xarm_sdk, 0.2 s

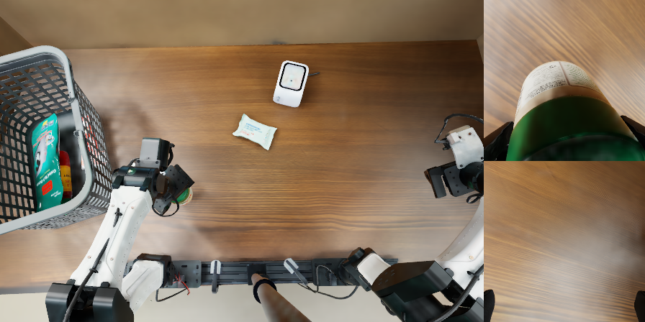R 235 -453 235, 47 -14 -87, 29 -90 31, 103. L 214 212 102, 13 -11 -98, 67 -72 17, 70. Camera 37 37 912, 31 0 -95, -1 -100 0
right.set_servo_cartesian([234.8, -452.7, 234.5, 160.6, -22.3, 25.6])
right.set_gripper_position(850)
left.set_servo_cartesian([214.0, 212.2, 101.7, 170.1, -1.3, 43.4])
left.set_gripper_position(578)

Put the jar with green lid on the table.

right.set_servo_cartesian([234.6, -452.9, 234.4, 160.6, -22.3, 25.6])
left.set_servo_cartesian([203.5, 206.8, 78.2, 171.7, 1.1, 41.8])
left.set_gripper_position(544)
